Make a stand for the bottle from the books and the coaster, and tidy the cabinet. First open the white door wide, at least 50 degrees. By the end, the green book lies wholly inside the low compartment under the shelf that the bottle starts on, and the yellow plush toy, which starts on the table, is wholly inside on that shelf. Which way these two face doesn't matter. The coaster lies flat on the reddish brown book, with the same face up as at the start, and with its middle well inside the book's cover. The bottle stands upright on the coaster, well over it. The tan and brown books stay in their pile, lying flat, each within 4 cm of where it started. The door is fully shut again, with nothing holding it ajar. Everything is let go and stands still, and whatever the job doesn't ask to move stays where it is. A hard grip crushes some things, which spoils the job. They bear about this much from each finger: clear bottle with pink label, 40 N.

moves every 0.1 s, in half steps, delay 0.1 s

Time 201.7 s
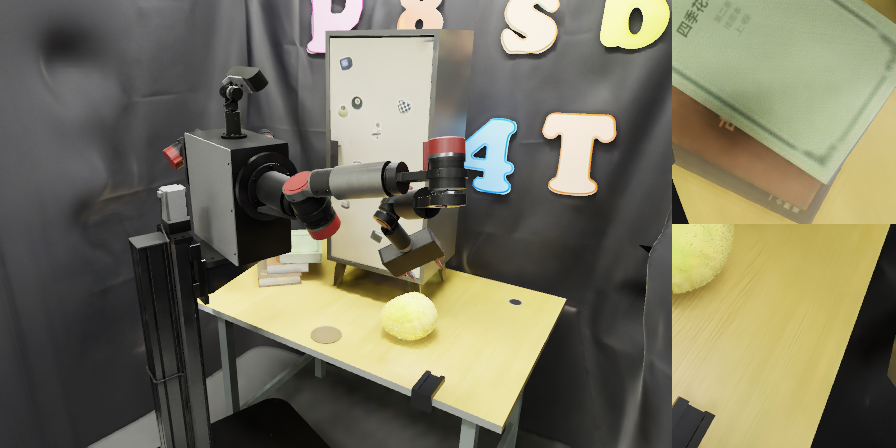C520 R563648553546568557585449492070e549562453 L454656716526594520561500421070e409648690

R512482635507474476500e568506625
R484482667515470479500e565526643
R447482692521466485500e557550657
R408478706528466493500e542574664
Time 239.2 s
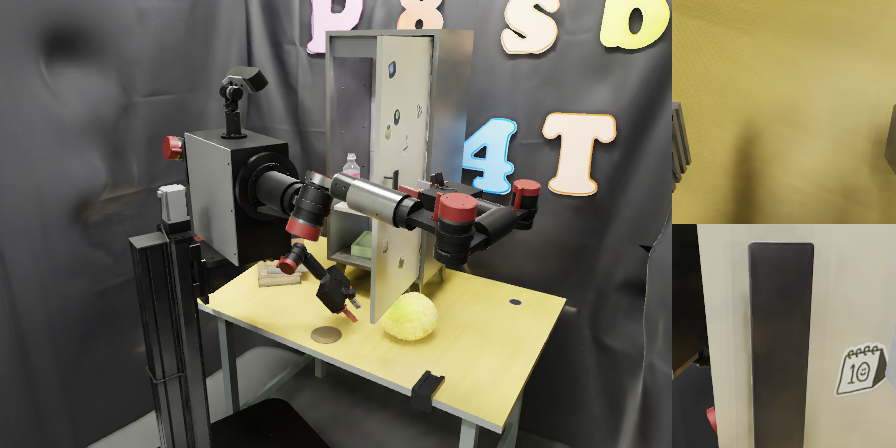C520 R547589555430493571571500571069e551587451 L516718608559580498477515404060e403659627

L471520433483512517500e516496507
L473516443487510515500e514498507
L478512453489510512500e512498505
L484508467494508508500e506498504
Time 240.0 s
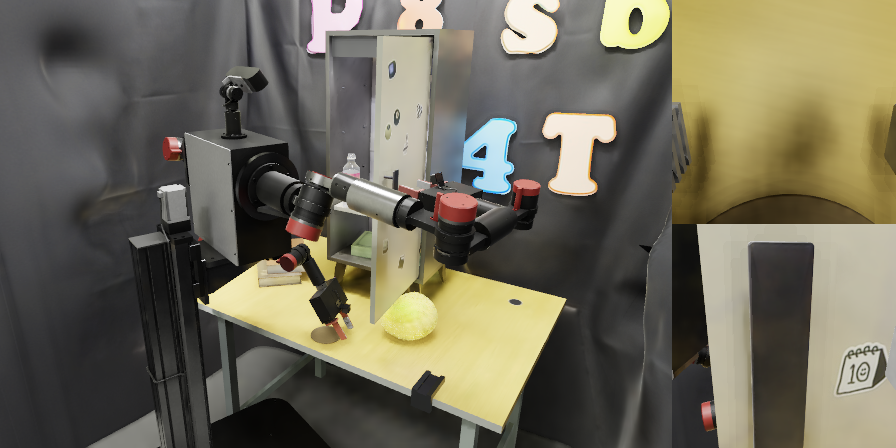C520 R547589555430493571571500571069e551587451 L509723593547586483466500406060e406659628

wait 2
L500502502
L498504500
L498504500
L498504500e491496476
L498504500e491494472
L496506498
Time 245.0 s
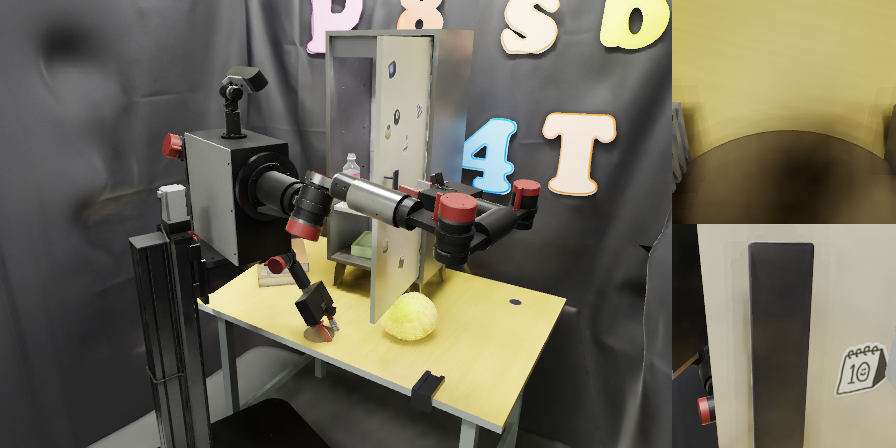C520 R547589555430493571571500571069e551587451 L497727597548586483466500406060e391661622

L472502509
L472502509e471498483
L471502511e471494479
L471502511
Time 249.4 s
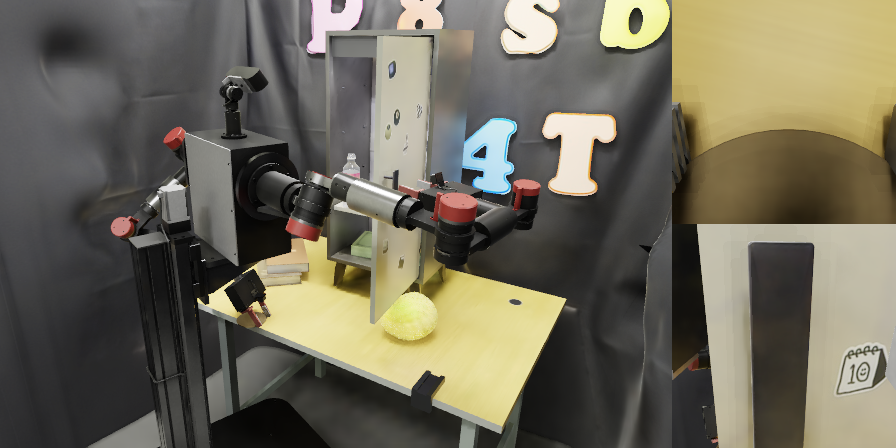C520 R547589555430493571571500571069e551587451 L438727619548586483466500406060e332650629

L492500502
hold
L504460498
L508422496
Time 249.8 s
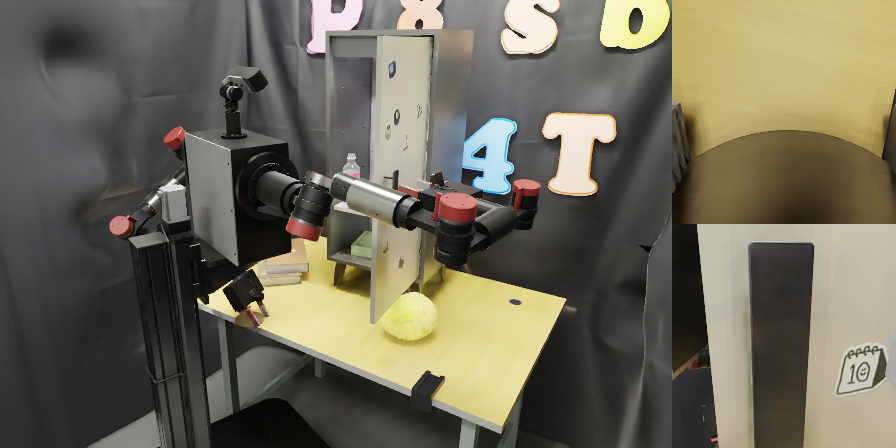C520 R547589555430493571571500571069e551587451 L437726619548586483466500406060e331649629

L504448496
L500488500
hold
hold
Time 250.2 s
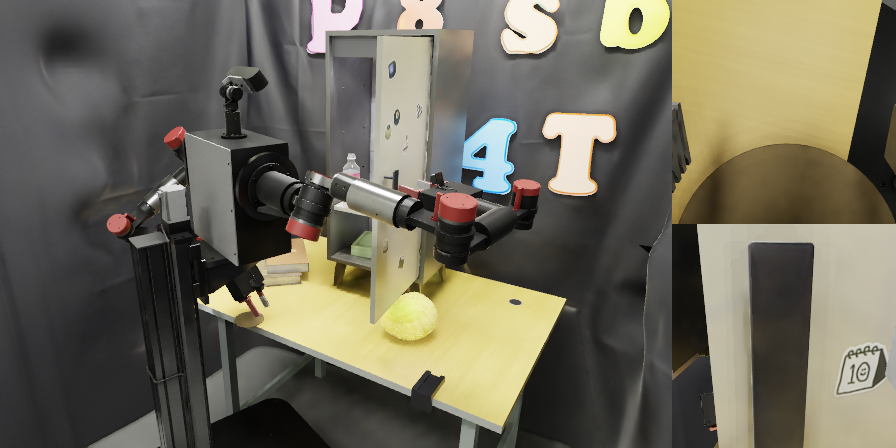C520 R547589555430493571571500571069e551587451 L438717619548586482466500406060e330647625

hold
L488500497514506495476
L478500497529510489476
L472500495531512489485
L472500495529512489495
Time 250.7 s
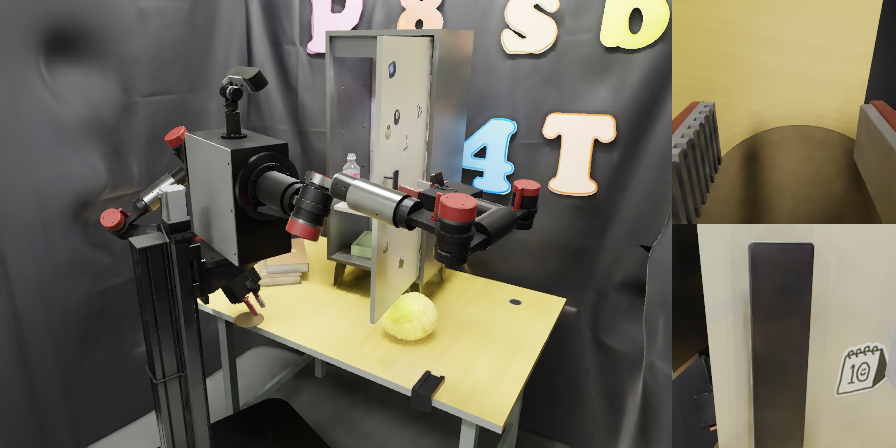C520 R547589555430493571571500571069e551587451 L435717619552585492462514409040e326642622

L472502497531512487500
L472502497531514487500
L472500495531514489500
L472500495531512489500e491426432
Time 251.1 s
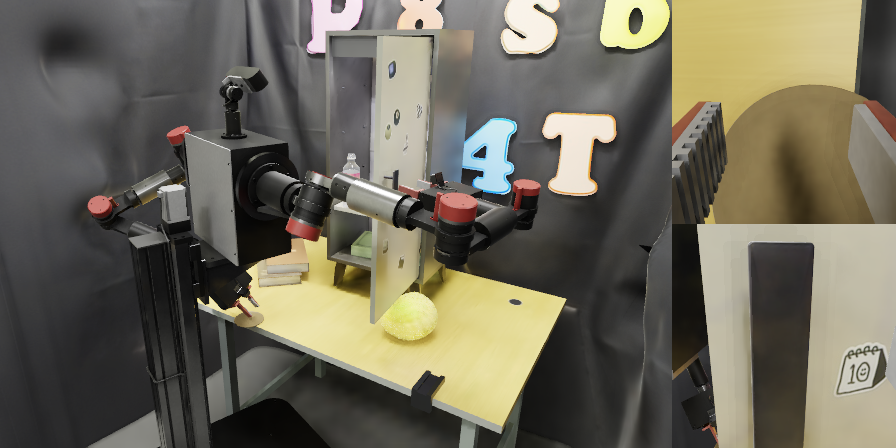C520 R547589555430493571571500571069e551587451 L430717619559580506456539419037e319631616

L472500495531512487500
L470500493531514487500
L470502491533516489500
L474498497537518488500
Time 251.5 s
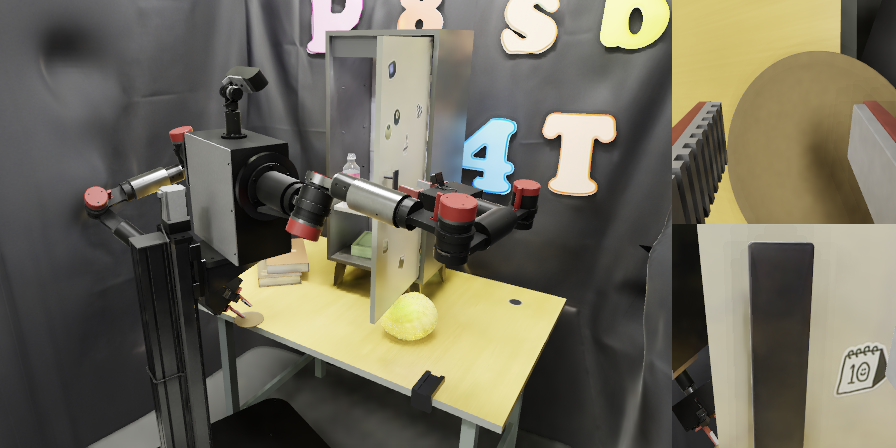C520 R547589555430493571571500571069e551587451 L424717618567572518455558432037e317621609

L478496497535516486500
L476498497533514487500
L478498499533514487500
L478498499531512487500
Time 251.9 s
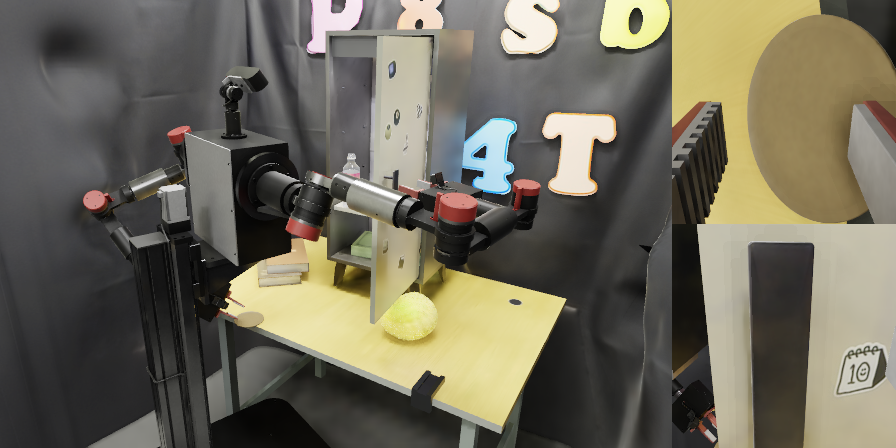C520 R547589555430493571571500571069e551587451 L418717617576559528455579457037e314629624

L476498497531512487500
L476498497531512485500
L484510499523510489500
L492522500514506495500
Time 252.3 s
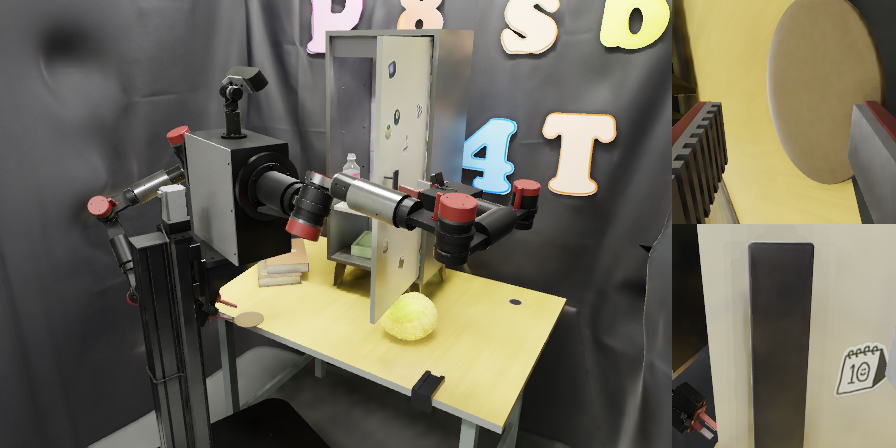C520 R547589555430493571571500571069e551587451 L413717616583547532459588476037e316634628

L496522500510504496500e525538521
L498520502510504494500e525538525
L498516504508504496500
L506510504
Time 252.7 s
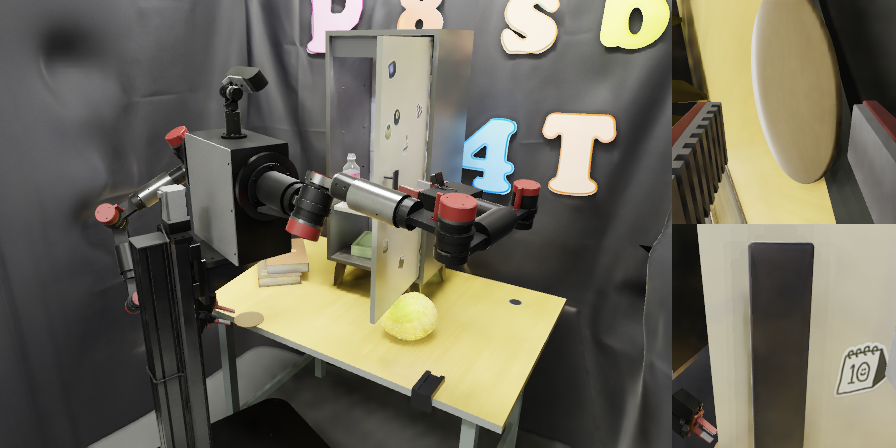C520 R547589555430493571571500571069e551587451 L412722616585541532461591485037e320640631

L510510502
L512510505
L512508505e513518515
L510508504e513518517
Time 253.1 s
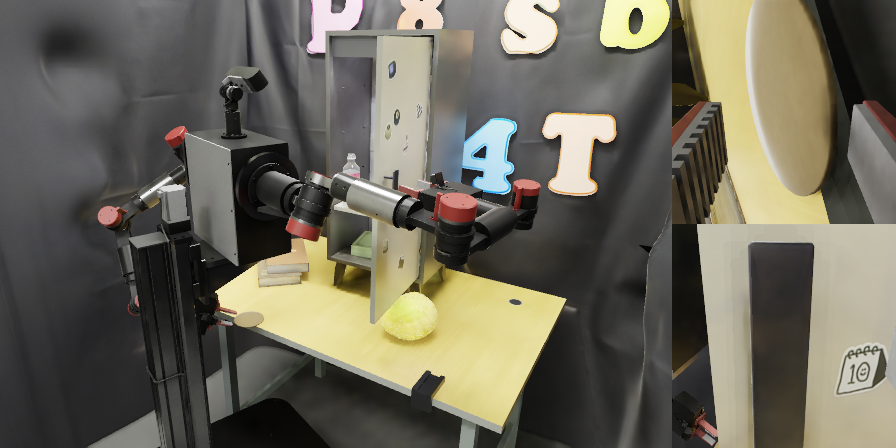C520 R547589555430493571571500571069e551587451 L414723617586540532462591486037e322642631

L510508506
L508506504
L508506502
L506506502
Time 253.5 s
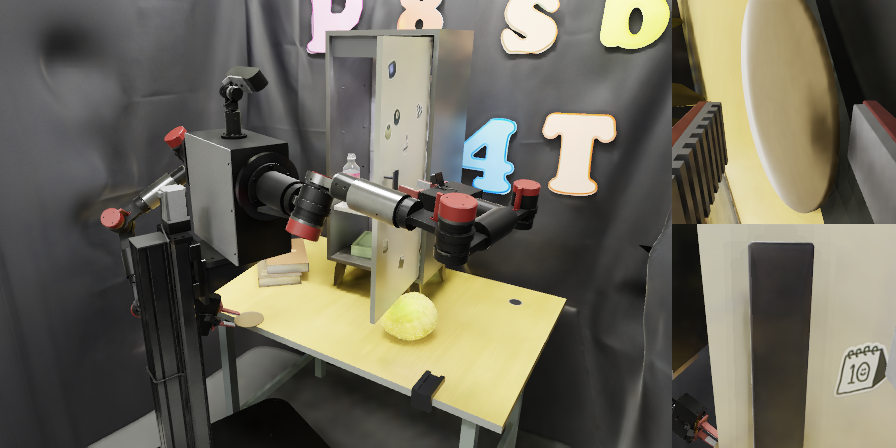C520 R547589555430493571571500571069e551587451 L416725618586540532462592486037e324644633

L506504502
L506504502
L506504502
L504504502
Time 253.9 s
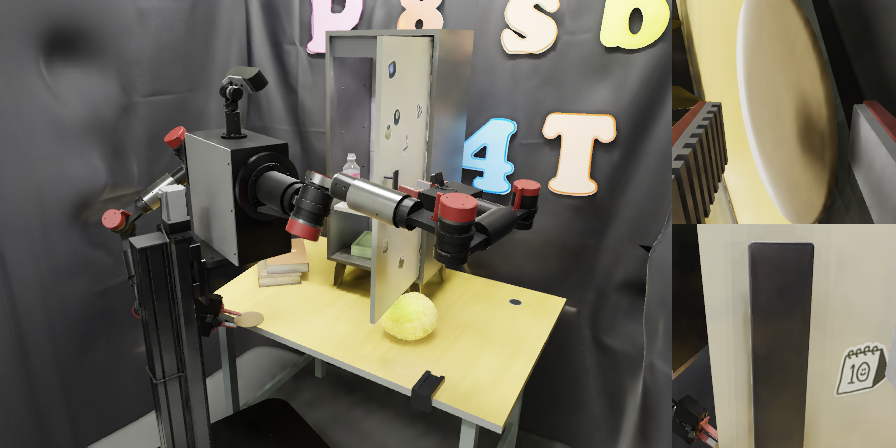C520 R547589555430493571571500571069e551587451 L417726618586540532462592486037e325645633

L504504502
L504504502
L504504502
L504504502
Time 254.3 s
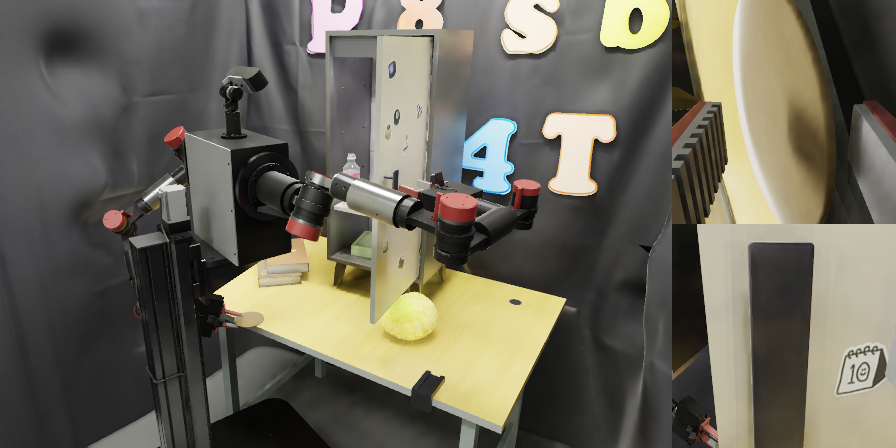C520 R547589555430493571571500571069e551587451 L418726619586540532462592487037e325646633

L504502502
L504502502
L504504500
L504504500
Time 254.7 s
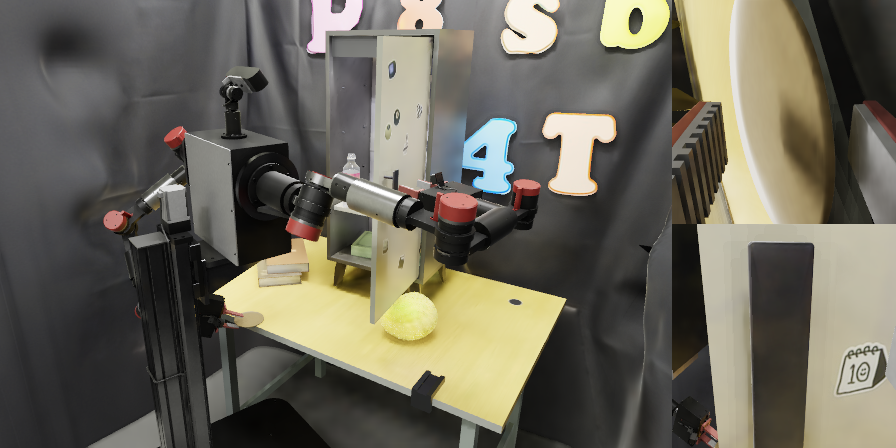C520 R547589555430493571571500571069e551587451 L419727619586540532462592487037e326646634

L504502502
hold
hold
hold
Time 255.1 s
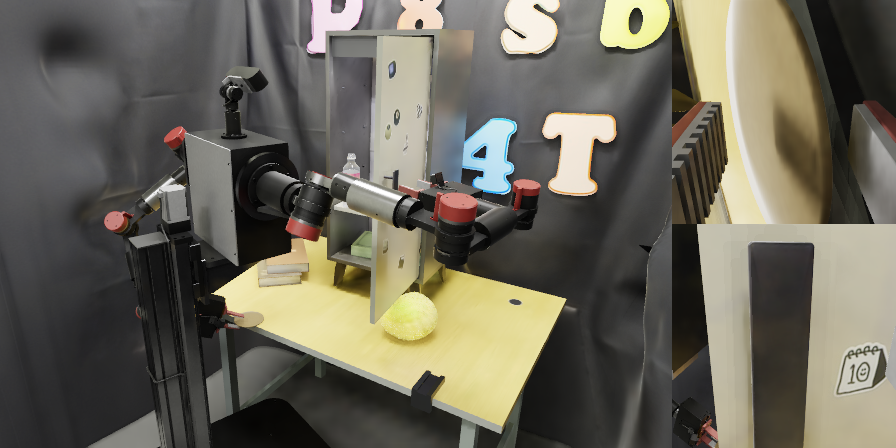C520 R547589555430493571571500571069e551587451 L419728619586540532462591487037e326646633

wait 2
L500496500500500500463
L500490500500500500463
L500488500500500500473
L498488500500500500485
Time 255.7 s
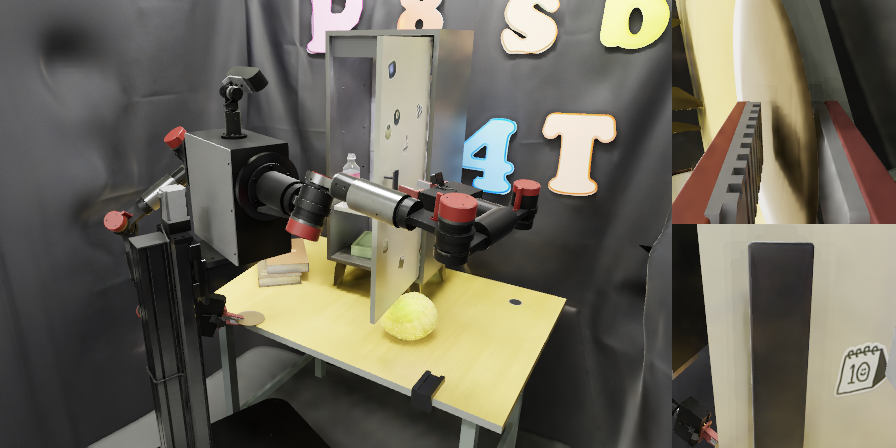C520 R547589555430493571571500571069e551587451 L420725619586540533463592486008e325646633

L498488500500500500493
L500488500500500500494
L500488498500500500495
L498490498
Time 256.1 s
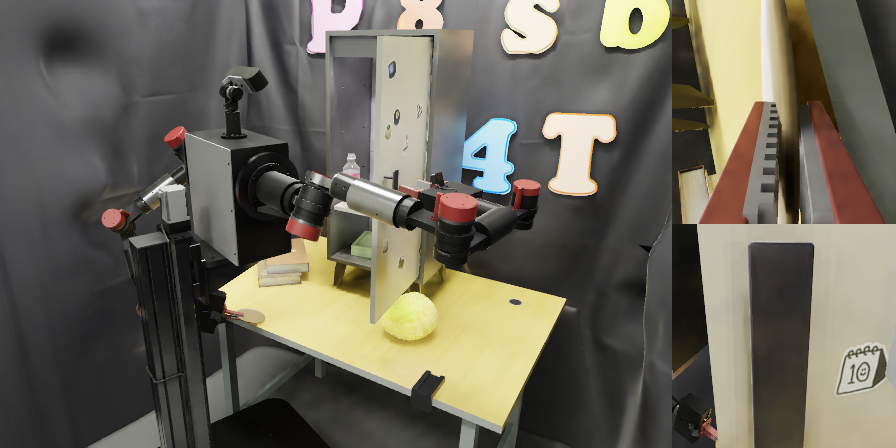C520 R547589555430493571571500571069e551587451 L420722620586539533464592486004e324644634

L498488500
L498484500
L506466510
L513452523
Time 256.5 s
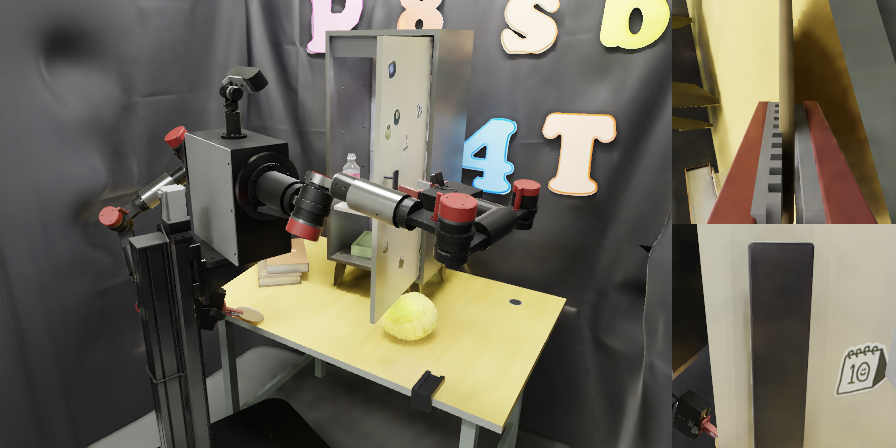C520 R547589555430493571571500571069e551587451 L420719620586539533463592486003e321642634

L517446529
L517446527
L509468514
L500492502
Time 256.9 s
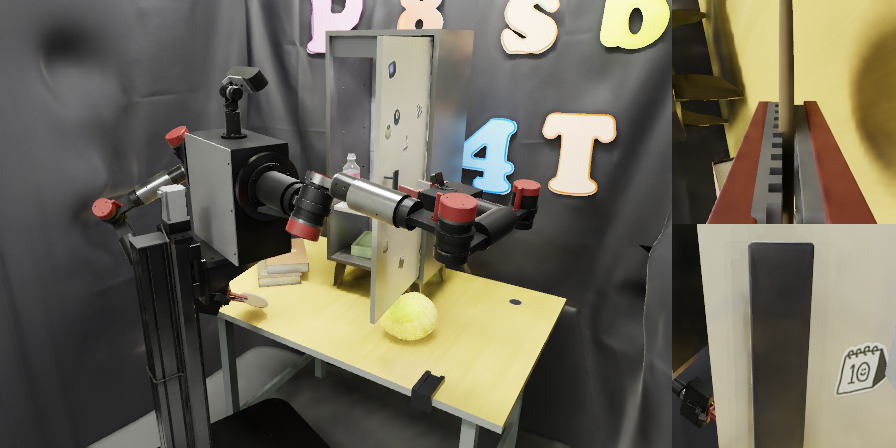C520 R547589555430493571571500571069e551587451 L424709625586539533463592486003e316638637

Le502504508
Le502504508
hold
hold
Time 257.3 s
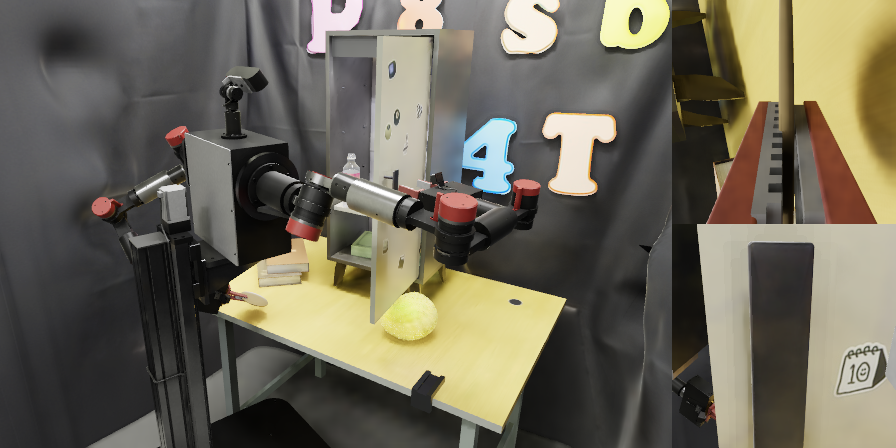C520 R547589555430493571571500571069e551587451 L424708625586540533463592486003e315637639

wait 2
L491504526500498502498e491494514
L468504593500494506498e474476551
L450494664502490506498e459454596
L457470696502490502498e462442624
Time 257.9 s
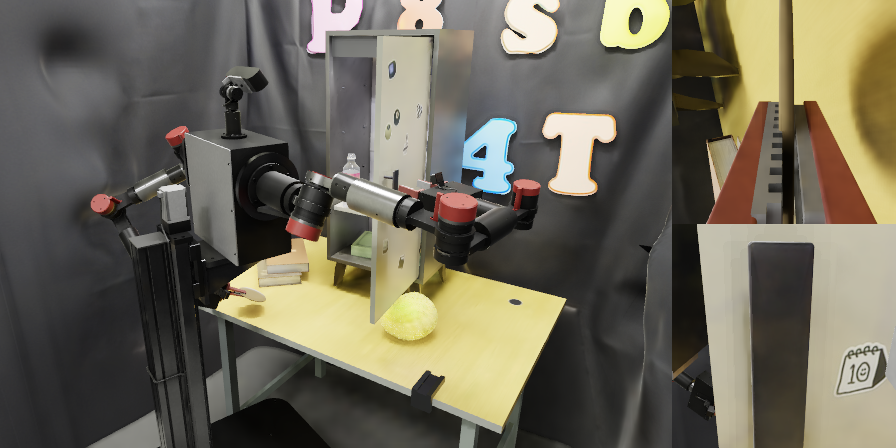C520 R547589555430493571571500571069e551587451 L419708639584542535461591485003e313634646

L485442686500494498498e474436631
L509432641498498494498e489444612
L514450579498500494498e499464572
L507482526e501486530
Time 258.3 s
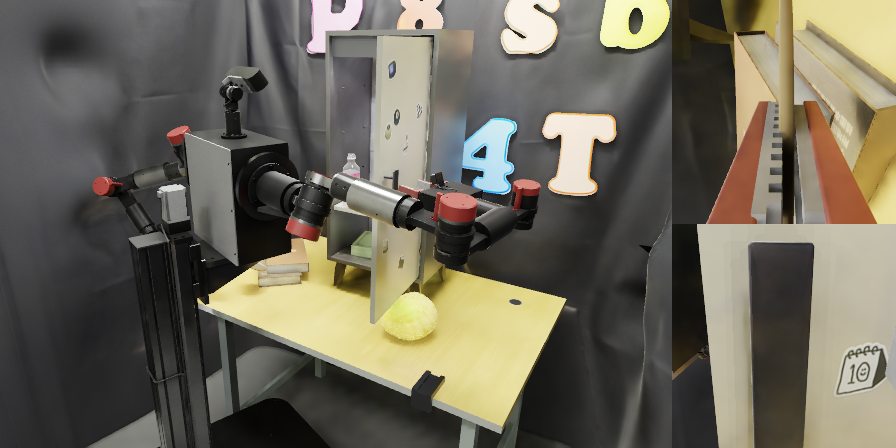C520 R547589555430493571571500571069e551587451 L418697673583539539464592483003e308622669

L502498504
hold
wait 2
L496502506e500496506
L483504523502498504498e499488516
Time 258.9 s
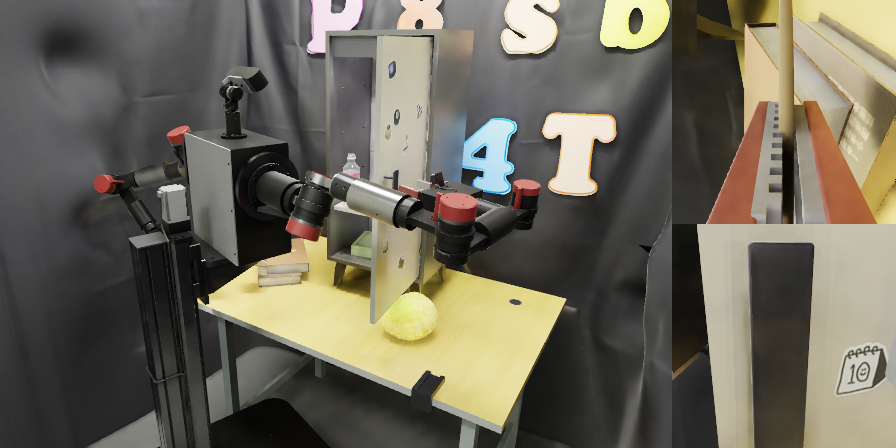C520 R547589555430493571571500571069e551587451 L418695675583539539465592483003e308620672

L468506549504494508498e499476532
L453508570506492510498e502464548
L446504590509492512498e507456562
L447498606511492515498e515450573
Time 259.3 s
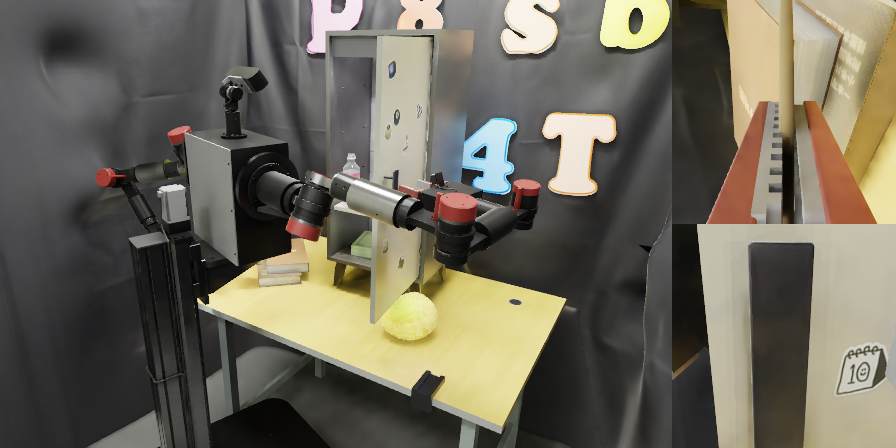C520 R547589555430493571571500571069e551587451 L409697690578543545459590485003e309614682

L455490616511490513498e526448583
L468482619514490511498e540450590
L486474620514492509498e554454593
L509468613514492505498e568460593
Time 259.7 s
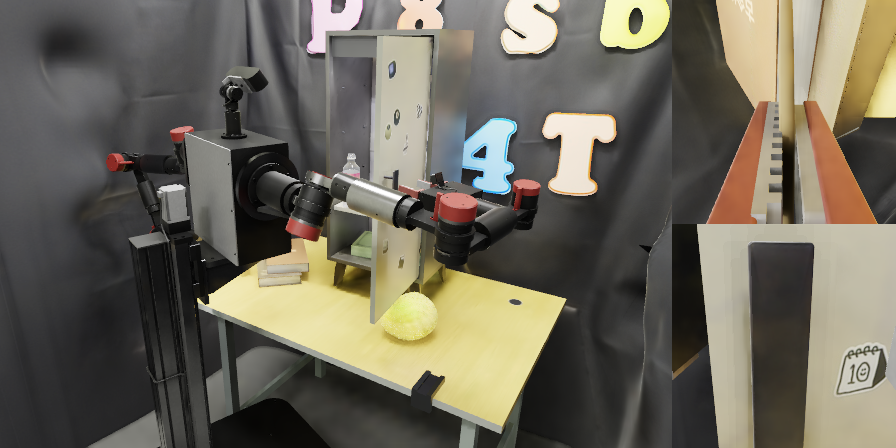C520 R547589555430493571571500571069e551587451 L402694712572544554453588490003e315605697

L532470598512492501498e584474590
L554472581508494496498e594486582
L573478559504494494498e603500573
L583488532500494492498e611516561
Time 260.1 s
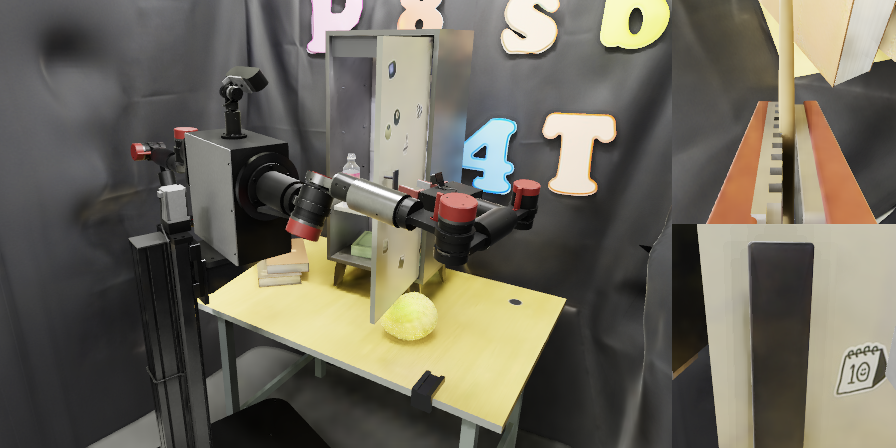C520 R547589555430493571571500571069e551587451 L411687733568539562455589494003e333600715

L590494510499494488498e614530547
L591506488495494488498e611542531
L586518468488492489498e603550519
L578520454486492491498e596554506
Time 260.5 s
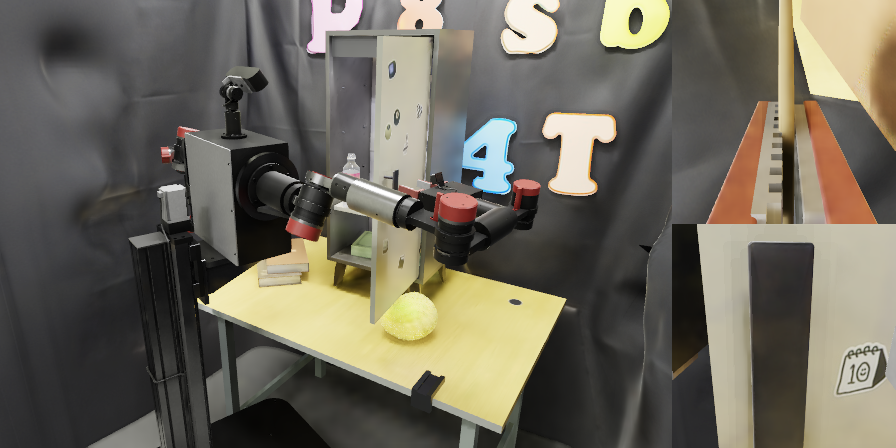C520 R547589555430493571571500571069e551587451 L429686734568535565463592489003e356606724

L567524443484492491498e586554496
L555524440484490493498e575554487
L543524442486492495498e561550483
L530522449488494497498e547540482
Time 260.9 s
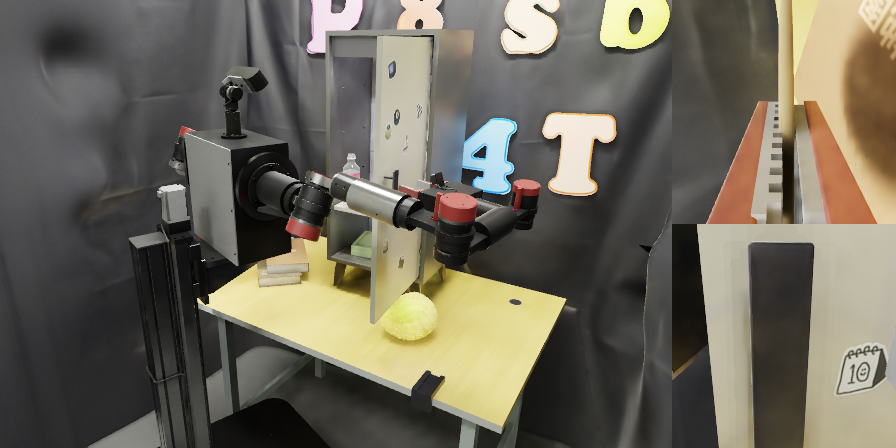C520 R547589555430493571571500571069e551587451 L442690723566538565470592477003e372616724

L520516461490494498498e535530486
L511508476494496498498e520518491
L502504490e506506496
hold
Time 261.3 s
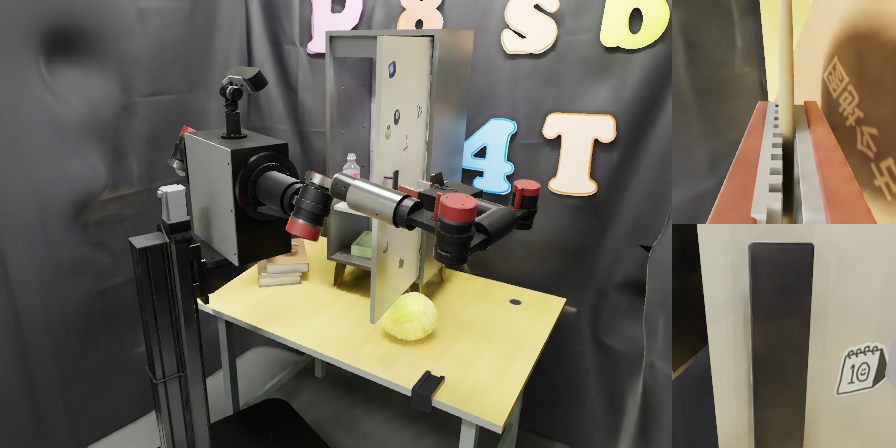C520 R547589555430493571571500571069e551587451 L446693717564540565472591471003e379622721

hold
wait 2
L500512500
L500522500
L500526500
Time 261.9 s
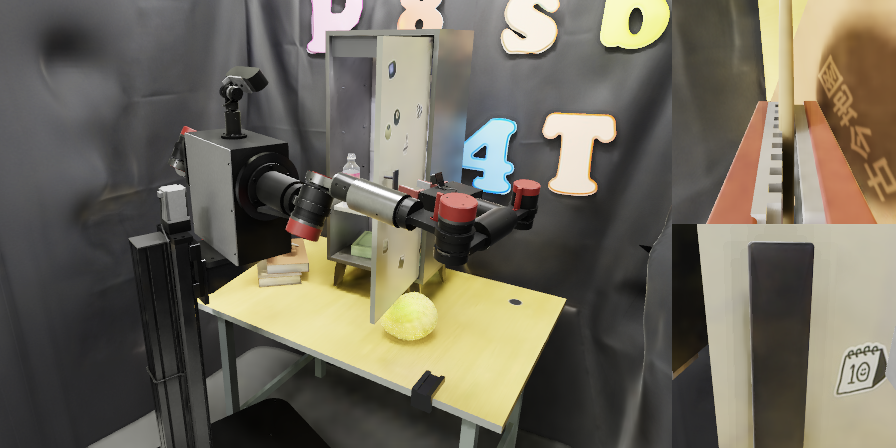C520 R547589555430493571571500571069e551587451 L446695717564540565472592471003e380623721

L500526498
L500516498500500502540
L500504500500500502540
L500500500500500500531
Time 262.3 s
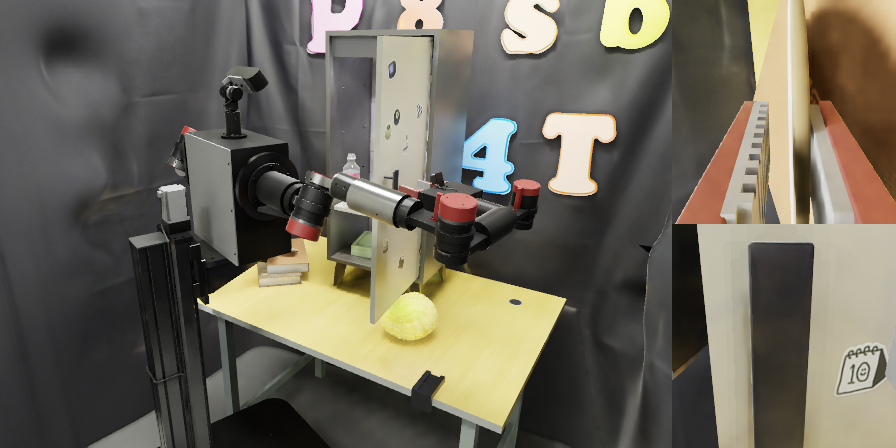C520 R547589555430493571571500571069e551587451 L446699716564541565472591470017e381625719

L500500500500500500519
L500500500500500500507
hold
hold
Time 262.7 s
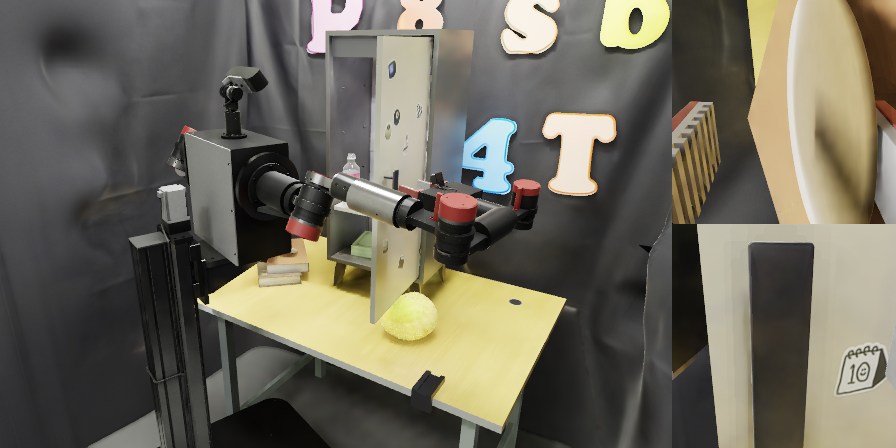C520 R547589555430493571571500571069e551587451 L446699716564541565472591470042e381625719

hold
L492500492
L483500483
L479500479
L481500479
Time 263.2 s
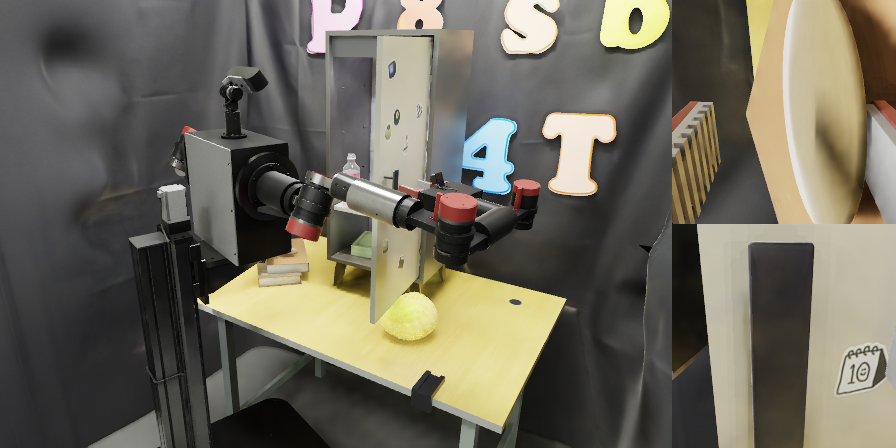C520 R547589555430493571571500571069e551587451 L443699714563541566472591470042e380626718

L481502479
L479502479
L473466473
L470430467
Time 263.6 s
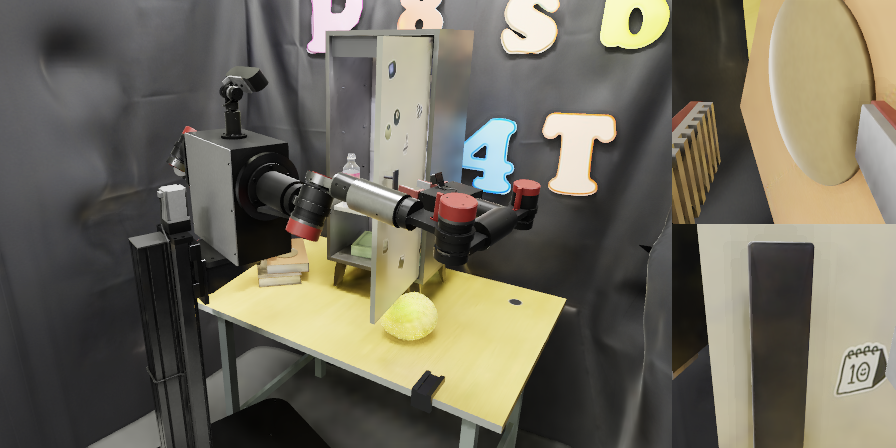C520 R547589555430493571571500571069e551587451 L439696708564541565472591470042e378628717

L467418468
L467420468
L481456483
L494490496
